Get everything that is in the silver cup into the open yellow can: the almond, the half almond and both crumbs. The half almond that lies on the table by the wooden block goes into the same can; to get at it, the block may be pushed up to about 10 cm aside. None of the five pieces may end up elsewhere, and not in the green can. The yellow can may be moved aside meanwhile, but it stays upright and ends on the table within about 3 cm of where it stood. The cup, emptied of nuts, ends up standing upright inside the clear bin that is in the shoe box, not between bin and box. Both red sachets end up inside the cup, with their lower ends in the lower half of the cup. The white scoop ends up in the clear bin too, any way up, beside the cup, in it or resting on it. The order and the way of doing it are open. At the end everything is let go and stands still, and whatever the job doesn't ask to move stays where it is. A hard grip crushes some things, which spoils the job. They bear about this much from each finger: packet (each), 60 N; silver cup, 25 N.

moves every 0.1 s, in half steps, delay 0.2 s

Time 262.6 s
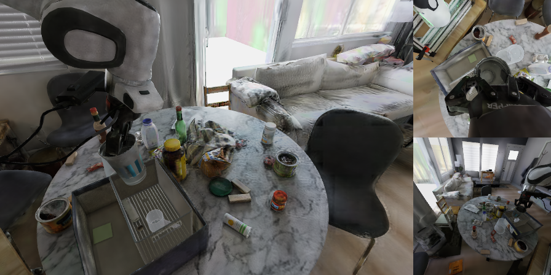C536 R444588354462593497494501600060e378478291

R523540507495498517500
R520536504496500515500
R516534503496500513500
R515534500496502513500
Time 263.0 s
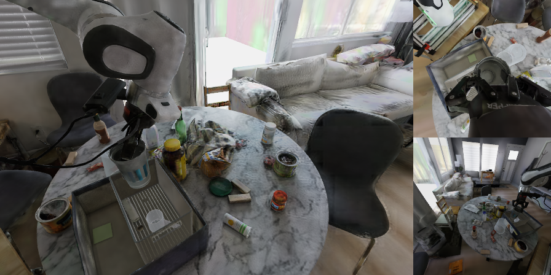C536 R447592356456589495490501599060e387481297

R515534500496502513500
R513532499494502513500
R511528499495502509500
R508524500496504507500
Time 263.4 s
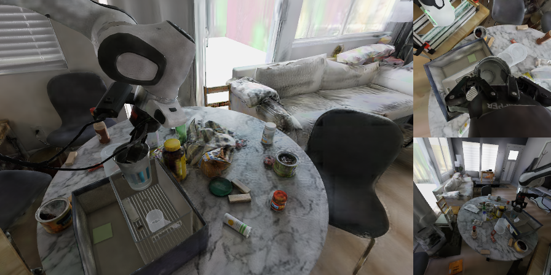C536 R448595356452587494488501599060e391483299

R506520500496504505500
R503516497496504505500
R503516497496504505500
R503516497496504505500
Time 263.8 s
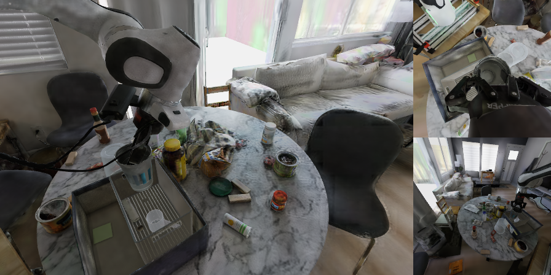C536 R449595357451587493488501599060e393484301

R502516499496504505500
R502512501497504503500
R501506502
hold
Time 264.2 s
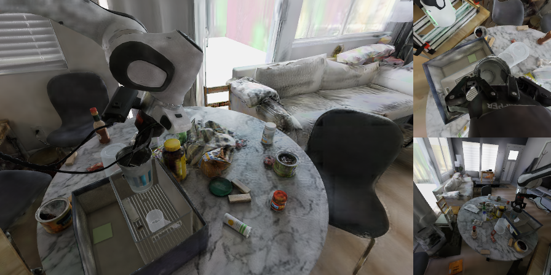C536 R449597356449586493489501599060e394485301

hold
R498496499
hold
R499498498
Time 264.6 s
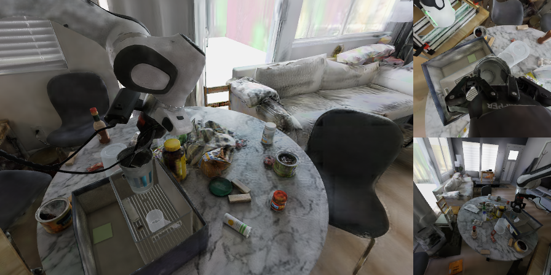C536 R450598356449586493490502599060e395486301

R499498498
R499498498
R499498498
R499498498
R499498498
R499498498
R497498497
R497498497
R497500497
R497500497
R497502497
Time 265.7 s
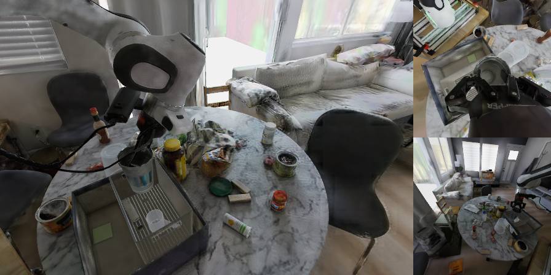C536 R450597357449586493490502599060e395485301

R497502497
R497532495
R497562495
R501564498
R506576502
R509576505
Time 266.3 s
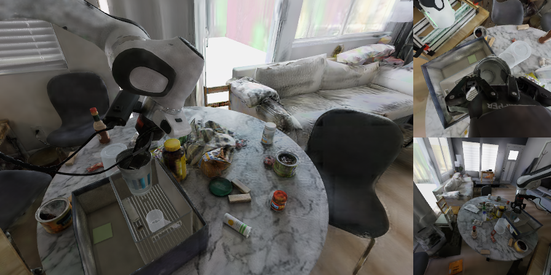C536 R448601355448585493490503600060e395486302

R512572508
R512566508
R512554508
R512546508
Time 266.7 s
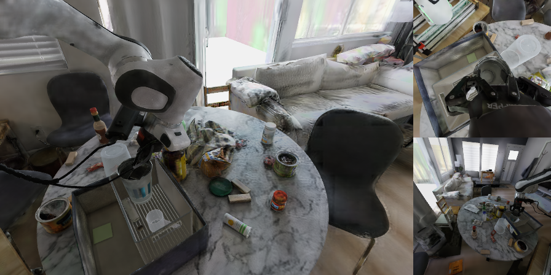C536 R448610355448585492491504600060e398488303

R512540508
R513538506
R513538506
R513538506
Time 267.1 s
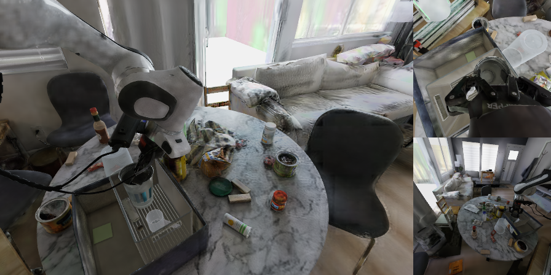C536 R448614355448585492492504600060e400489304

R513538506
R512534508
R512528508e512514516
R512524508
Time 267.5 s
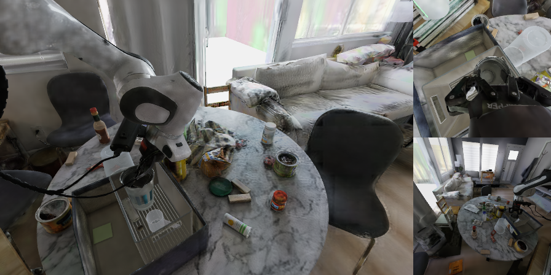C536 R448617355448585492492504600060e401490305

R512520508
R512518510
R512518510
R512518510
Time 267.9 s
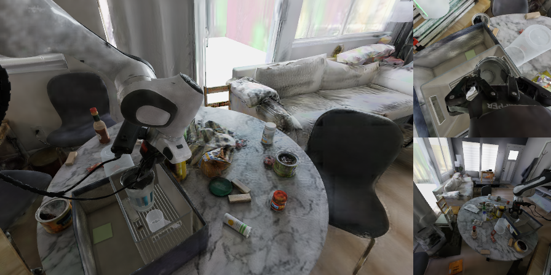C536 R448617355448585492491504600060e401490305

R508516509
R506512508
R505506506
R505500504
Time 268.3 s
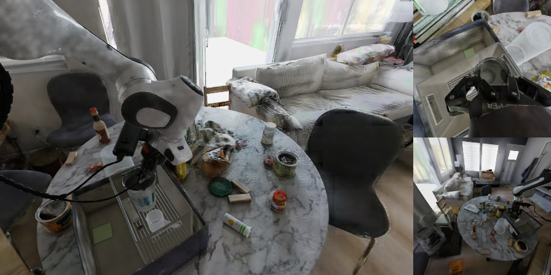C536 R449620355449586493490502599060e401491306

R505496504
R503498503
hold
hold
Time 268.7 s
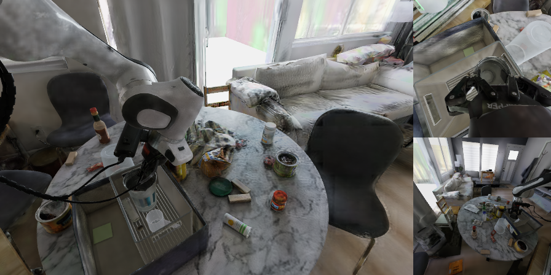C536 R449620356449586493490502599060e402491307

hold
R500498500498500501492
R498498499498500501492
R498498499498500501493
R497498497
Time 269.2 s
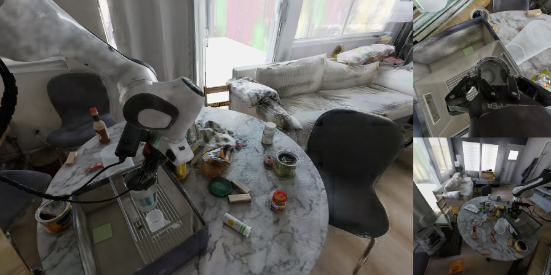C536 R450620356449586493490502599051e402491307

R497498497
R500500500500500500500
R500500500
hold
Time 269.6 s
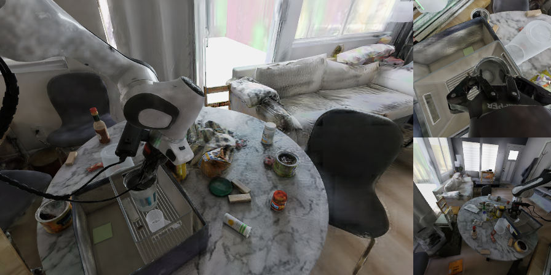C536 R449620356449586493490502599051e402491307

hold
R494466498501502498500
R490434497501504496500
R463412500499518487500
R437402501500532477500
R410410503501540469476
R395426503500544463476
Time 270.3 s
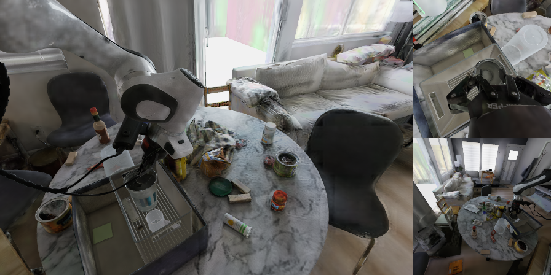C536 R449612358451587495496503600051e396487303

R389448503499546460479
R389464501497548460488
R394482499495548461500
R399492496495548461500
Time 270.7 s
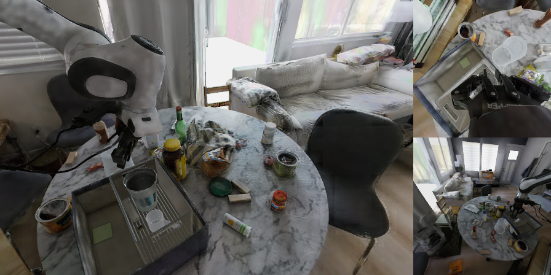C536 R436602363466594503517504598027e379479295

R405504489491548460500
R411514483489548459500
R415524476486546461500
R421532471484546460500
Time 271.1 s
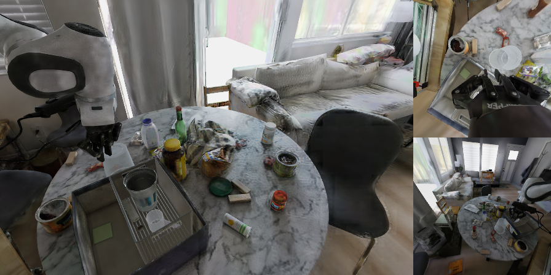C536 R421602366482598504541504591027e365475287

R429542463484546462500
R435548458482546462500
R449558454481544463500
R464562452482540468500
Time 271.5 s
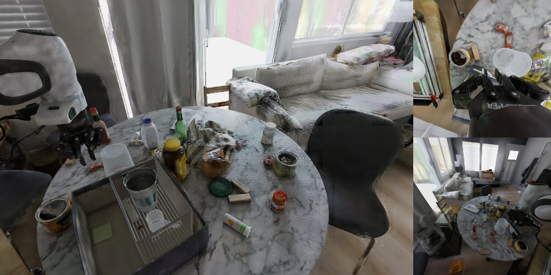C536 R408607365498600496561505579027e357475285

R479554458487532473500
R493552465491524481500
R503550474494518486500
R509548477495514488500
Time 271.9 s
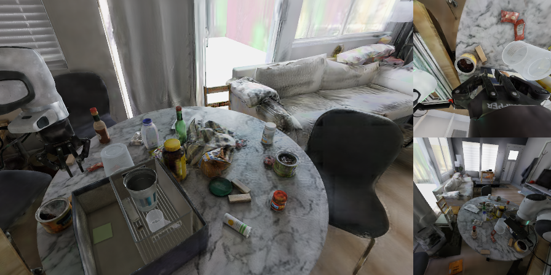C536 R401615360509599485575503566027e355475287

R507546481495510490500
R504540485496508493500
R503534488498506493500
R502530492500506494500
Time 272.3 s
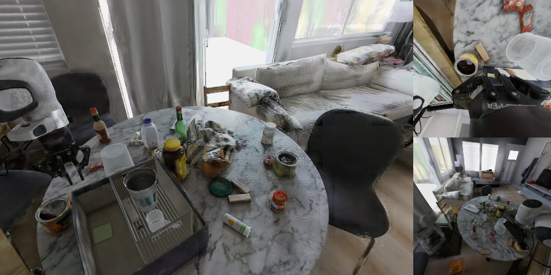C536 R402620357512597481579502561027e358476291

R504526493500504494500
R504526495500504494500
R504522495
R502516499
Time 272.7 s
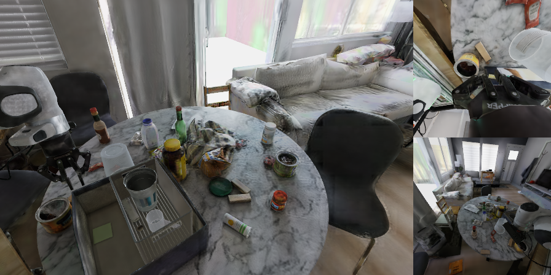C536 R401623356513597478582502558027e360476293

R502512501
R504508501
R506506502
R506506502
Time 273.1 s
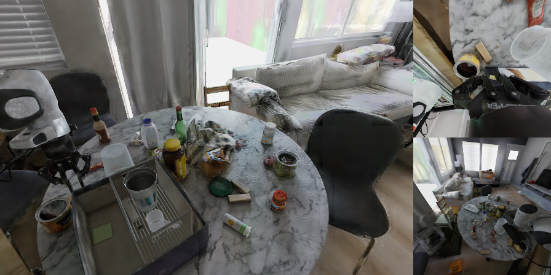C536 R401625355513597478582502557027e362476294

R504506499
R501504498
R499504496
R499502496
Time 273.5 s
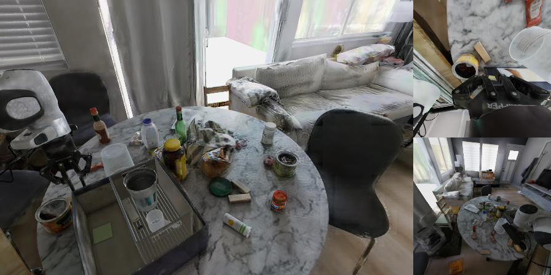C536 R402625356514597479582500557027e362476295

R500502494
R499500496
hold
hold
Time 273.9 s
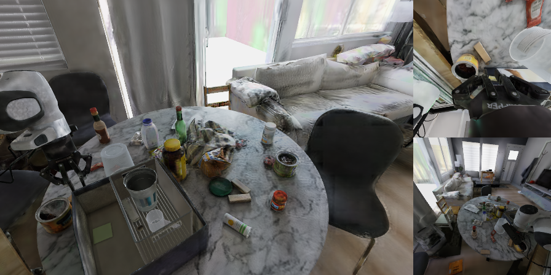C536 R402626356514597479582500558027e362476295

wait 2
R489502503498488499500
R478508510499476498500
R474524509500470500500
R476538505500470500500
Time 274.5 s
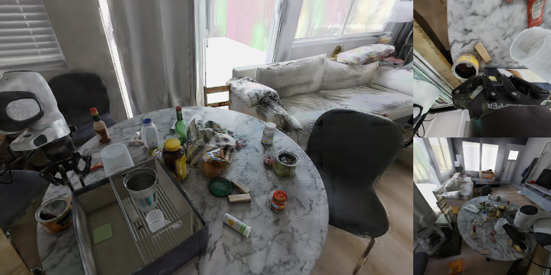C536 R401626356516596479579500561027e363476295

R485550500499480502500
R493556496499490504500
R491544489498498506500
R488530482500500506500
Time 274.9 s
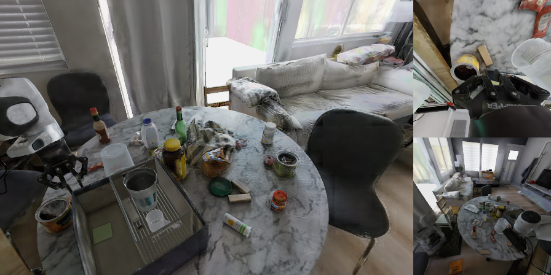C536 R399631356522596482571498571027e365477297

R486516475
R488506469
R489502468
R492496471
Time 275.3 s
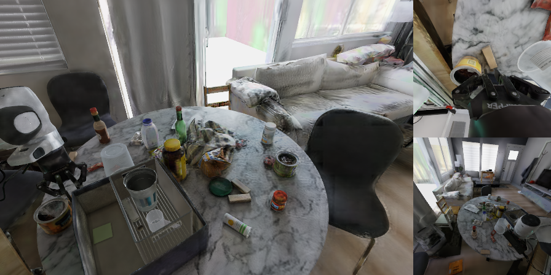C536 R397635353519597482571500571027e369478299

R496494476
R497492482
R497492489
R498492493
